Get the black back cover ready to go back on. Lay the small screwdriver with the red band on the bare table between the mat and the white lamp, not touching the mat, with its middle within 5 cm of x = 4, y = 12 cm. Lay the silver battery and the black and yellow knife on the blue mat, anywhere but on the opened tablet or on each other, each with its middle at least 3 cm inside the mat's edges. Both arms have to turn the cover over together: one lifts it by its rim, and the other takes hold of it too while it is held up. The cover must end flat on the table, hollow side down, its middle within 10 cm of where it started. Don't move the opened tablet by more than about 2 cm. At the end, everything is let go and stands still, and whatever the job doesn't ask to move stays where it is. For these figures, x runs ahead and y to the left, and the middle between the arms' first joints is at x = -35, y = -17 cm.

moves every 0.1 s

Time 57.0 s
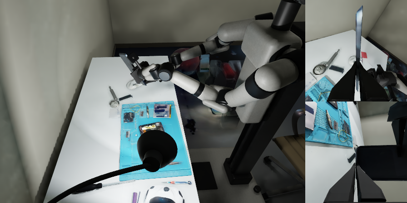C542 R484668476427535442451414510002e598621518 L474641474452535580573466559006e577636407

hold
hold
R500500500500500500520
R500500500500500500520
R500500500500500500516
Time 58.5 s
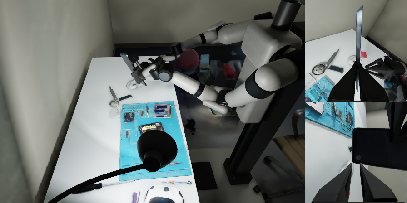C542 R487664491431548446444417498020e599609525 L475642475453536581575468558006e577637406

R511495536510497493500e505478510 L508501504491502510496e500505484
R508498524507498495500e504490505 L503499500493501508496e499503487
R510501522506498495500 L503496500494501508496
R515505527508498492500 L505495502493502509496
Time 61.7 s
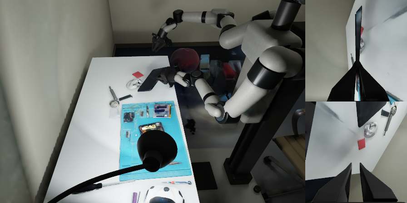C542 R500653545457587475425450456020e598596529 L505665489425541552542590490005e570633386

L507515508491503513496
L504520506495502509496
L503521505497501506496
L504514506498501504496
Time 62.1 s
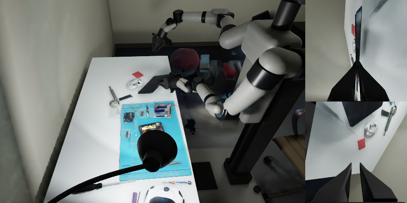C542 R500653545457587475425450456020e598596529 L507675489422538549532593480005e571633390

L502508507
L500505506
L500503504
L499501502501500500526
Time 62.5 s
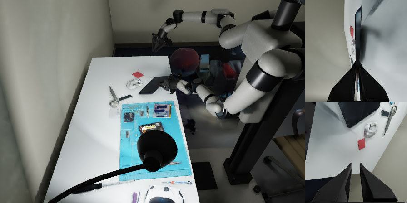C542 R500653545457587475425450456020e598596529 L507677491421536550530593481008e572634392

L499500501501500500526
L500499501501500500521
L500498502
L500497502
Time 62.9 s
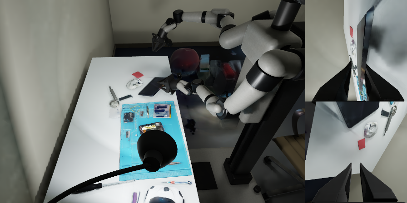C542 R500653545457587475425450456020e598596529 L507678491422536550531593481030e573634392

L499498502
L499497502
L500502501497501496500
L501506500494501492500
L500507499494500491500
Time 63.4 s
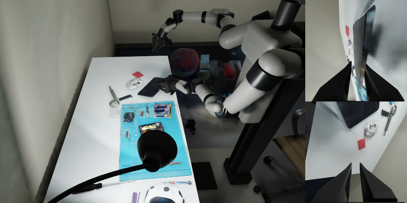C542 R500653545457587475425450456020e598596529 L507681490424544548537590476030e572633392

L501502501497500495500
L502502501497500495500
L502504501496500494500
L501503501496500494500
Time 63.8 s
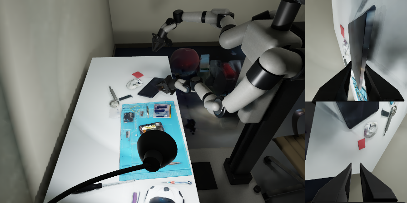C542 R500653545457587475425450456020e598596529 L507682490428552546544585472030e570632393

L501503502497500494500
L501504501497500494500
L501501500498500496500
hold
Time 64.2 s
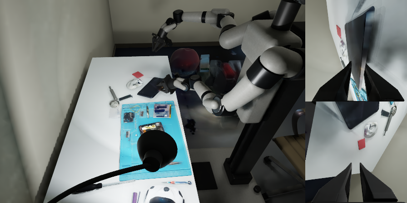C542 R500653545457587475425450456020e598596529 L507683490431558544549582469030e569630393

hold
hold
L502501500
hold
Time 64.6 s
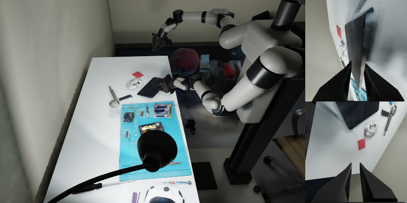C542 R500653545457587475425450456020e598596529 L507683490431558544549581469030e569630393

hold
hold
L507500496
L513500492
L516501489
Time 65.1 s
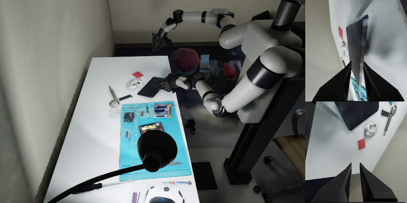C542 R500653545457587475425450456020e598596529 L511682490431557545549582470030e569631391

L515505485
L514494487
L514483489
L510468491
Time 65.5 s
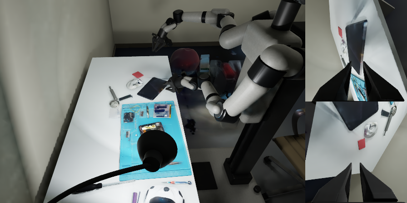C542 R500653545457587475425450456020e598596529 L517677486432559544550581470030e569631385

L508460491
L503474494
L498491497
L498503496
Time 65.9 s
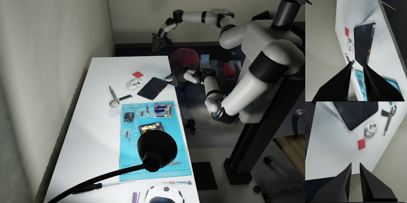C542 R500653545457587475425450456020e598596529 L519667485432557546549582470030e565627382

L498504496
L498504497
L498502498
hold
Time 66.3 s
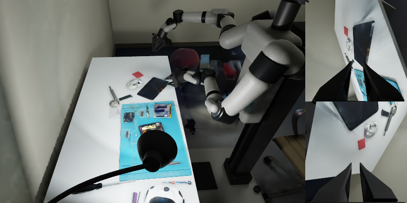C542 R500653545457587475425450456020e598596529 L518668484432558545549582469030e565627381

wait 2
L501501485497502500492
L502502470494505499492
L501502460492506499495
L500501474494504500500
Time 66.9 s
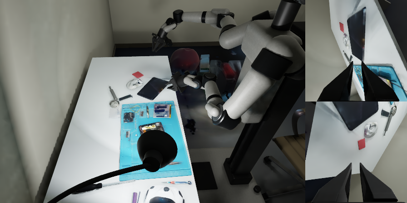C542 R500653545457587475425450456020e598596529 L518669473433561543547579461022e563623372

L502502475494504499500
L504502471494505498500
L502501463493506498500
L500504472494503498500
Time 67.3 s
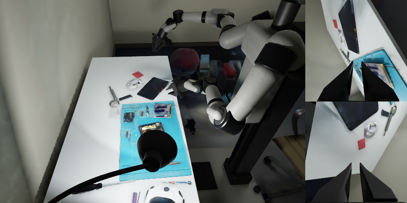C542 R500653545457587475425450456020e598596529 L518670461437566541546574452022e561617361

L502502474494504499500
L504500471494506498500
L504502462493506498500
L499503471494503499500
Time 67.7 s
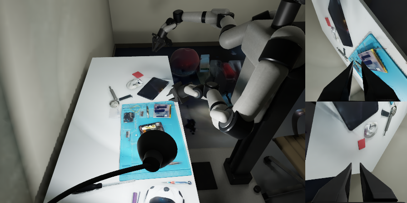C542 R500653545457587475425450456020e598596529 L519671449441570539544569443022e562609351

L502501474495504499500
L504499472494505498500
L503501462492505498500
L501502473495503499500
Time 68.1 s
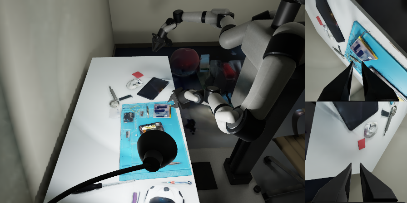C542 R500653545457587475425450456020e598596529 L520671439444574537541564435022e563601344

L502500475496504499500
L503499471495506498500
L502499462493506498500
L499500473495502499500
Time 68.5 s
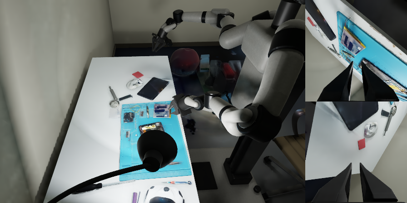C542 R500653545457587475425450456020e598596529 L520672425448579533538556426022e566591336

L503500476495503499500
L504499474495506499500
L504500463493506498500
L499499473495502499500
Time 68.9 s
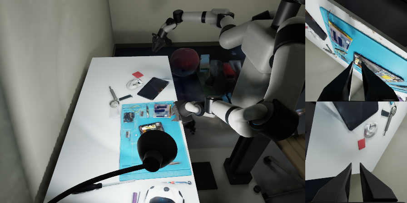C542 R500653545457587475425450456020e598596529 L521673414451582529534549420022e570583331

L501500475496503499500
L503500472495505499500
L503501462493505498500
L499499474495503499500
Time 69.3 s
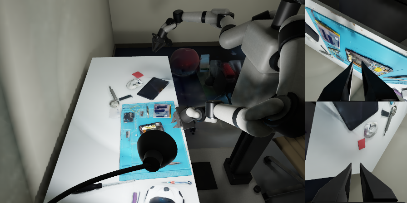C542 R500653545457587475425450456020e598596529 L522673403455585526530542414022e574576328

L499500474495503500500
L502501470494505499500
L502501460492506499500
L497499472495503500500
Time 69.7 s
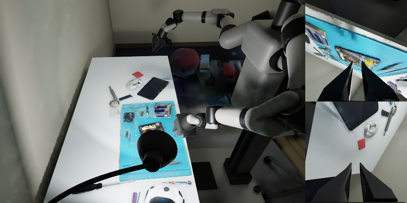C542 R500653545457587475425450456020e598596529 L523674391458588521525534409022e578570326

L500500475496503499500
L502501471495505499500
L501500461492506499500
L499499472494503500500
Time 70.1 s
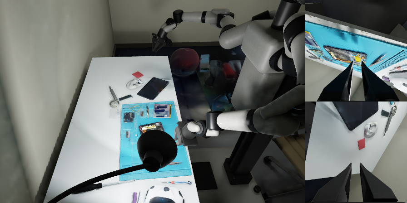C542 R500653545457587475425450456020e598596529 L523675379460590516520526405022e582565325

L499499476496504500500
L502501471495505499500
L501502461492505499500
L500500474495503499500
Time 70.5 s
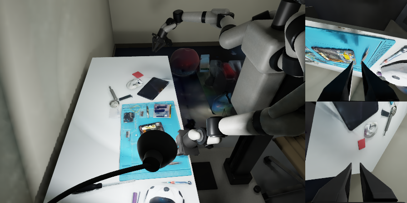C542 R500653545457587475425450456020e598596529 L523675367462592511514518403022e584562325

L501500477496504499500
L502500472495506499500
L501500463493505499500
L501500474495503499500
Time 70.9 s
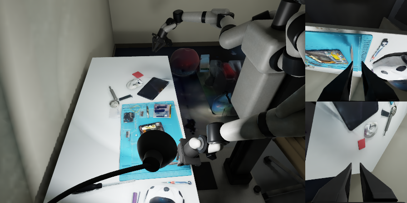C542 R500653545457587475425450456020e598596529 L524676356464593506508510401022e586560325

L500500482496503499500
L501501483497503499500
L501501482497503499500
L502500486498503499500
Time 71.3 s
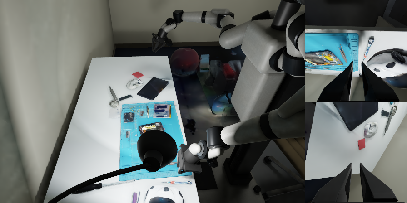C542 R500653545457587475425450456020e598596529 L524676349465594503505505400022e587559325

L501500489498502499500
L501500491
L501500493499501500500
L501500495
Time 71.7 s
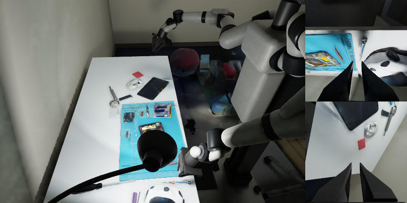C542 R500653545457587475425450456020e598596529 L524676345465594501503502400022e587559325

L501500494499501499500
L501500495
L500500495499502500500
L500500497
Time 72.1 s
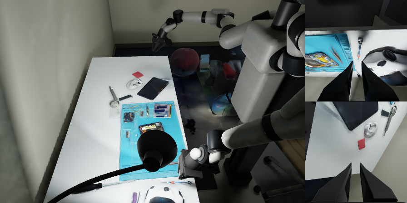C542 R500653545457587475425450456020e598596529 L524676343466594500502501400022e587559325

L501500498
hold
hold
hold
hold
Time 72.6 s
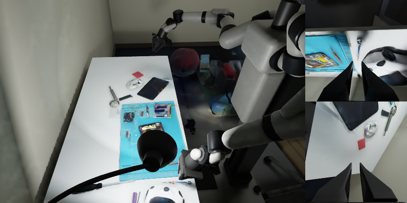C542 R500653545457587475425450456020e598596529 L524676343466594500501501400022e587559325

hold
L501509499
L501516498
L501519498
L501516504501502500500
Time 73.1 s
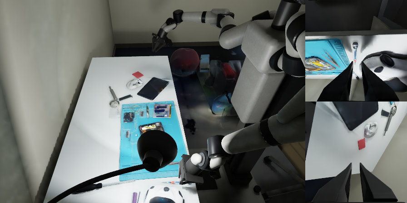C542 R500653545457587475425450456020e598596529 L525681341466594499502500400022e586561325

L498512503
L498510502
L498508503
L498506504
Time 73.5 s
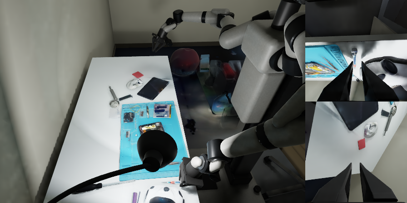C542 R500653545457587475425450456020e598596529 L525685340466594500501500400022e584564325

L497505504
L498506504
L498506503
L498506503
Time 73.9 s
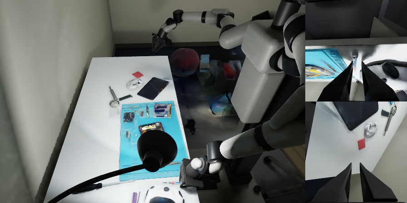C542 R500653545457587475425450456020e598596529 L526687340467594500501500400022e583565325

L498504504500500500479
L498502504500500500479
L498501502500500500491
L497499501500500501493
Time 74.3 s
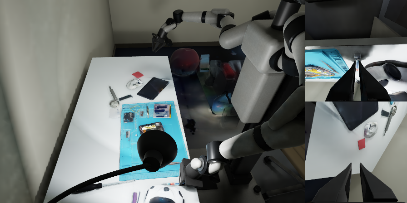C542 R500653545457587475425450456020e598596529 L526687341467594500500500400008e583565325

L498499502500500501493
L498499502500500500493
L498500503
L499500503
L499500503
L499500503
hold
L490492502500499500493
L481484502500497500493
L477487503500497501493
L480495502
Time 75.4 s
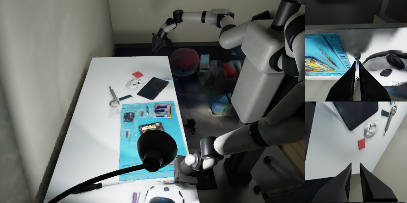C542 R500653545457587475425450456020e598596529 L519683341466594499502500400008e581564326

L488503500500498500493
L493505501
L493503502
L495503501
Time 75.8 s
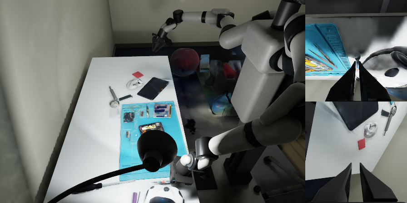C542 R500653545457587475425450456020e598596529 L516684342466594499504500400008e579566326

L498505500
L499506500
L499506501
L498504501
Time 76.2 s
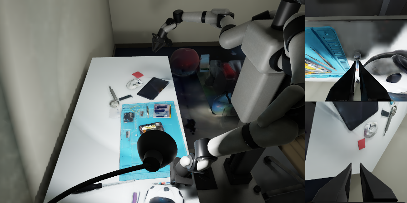C542 R500653545457587475425450456020e598596529 L517686342467595498504500400008e578567327

L497502500500499501514
L496500500500499501513
L497499500500500501511
L498500500
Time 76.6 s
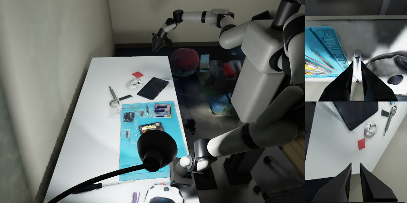C542 R500653545457587475425450456020e598596529 L517687341467594498504500400020e579567327

L498500500
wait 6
L504483500
L507467501
L508456500
L510457495
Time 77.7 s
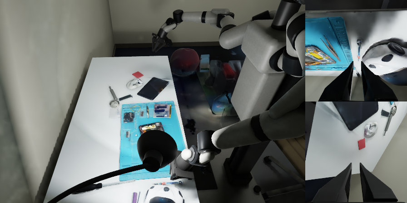C542 R500653545457587475425450456020e598596529 L517675343465594499504501400020e583560326

L511475496
L505490497
L504500499
L505502501
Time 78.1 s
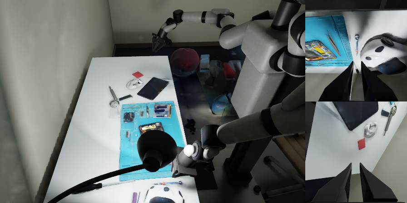C542 R500653545457587475425450456020e598596529 L517669341464593498504500400020e587556325

L505502501
L505502501
L504502501
L503501500
L502500499
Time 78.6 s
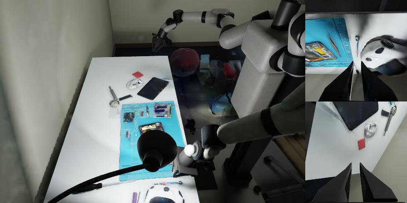C542 R500653545457587475425450456020e598596529 L518670342465594498504500400020e587556325

hold
hold
hold
hold
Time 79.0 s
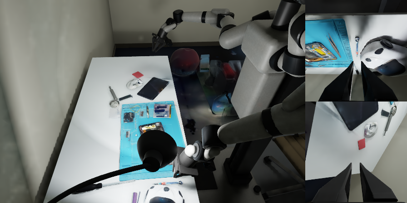C542 R500653545457587475425450456020e598596529 L518670342465594498504500400020e587556325

hold
hold
hold
hold
